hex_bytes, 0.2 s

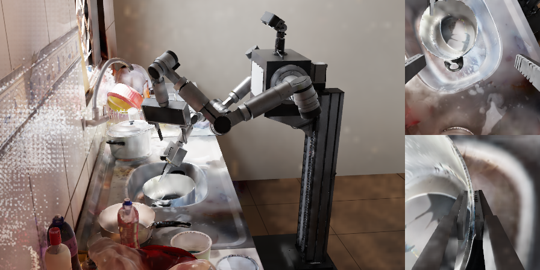R -188 869 1802, -47 83 -28, -31 14 94, 7. L -108 575 1533, 14 90 40, 94 0 -34, 90. Camera 828, 0 34 94, 100 0 0

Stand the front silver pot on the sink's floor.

81E7F07EC7FF81980BFFF800800800800800800001
